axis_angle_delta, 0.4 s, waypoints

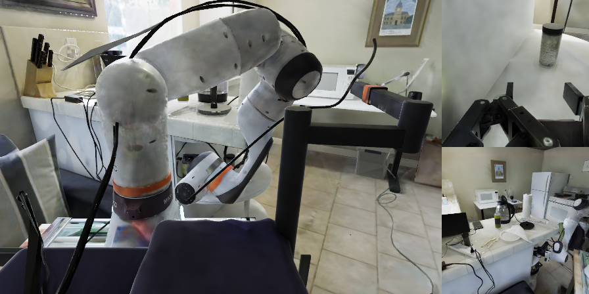R 511 -116 -254, 94 -19 -29, -20 -98 0, 64. Camera -473 -164 239, 94 1 -35, 1 -100 0

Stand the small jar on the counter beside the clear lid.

position: 7.5 -4.9 0.1; rotation: -0.02 -0.06 -1.00 4.3; gripper: 6.4
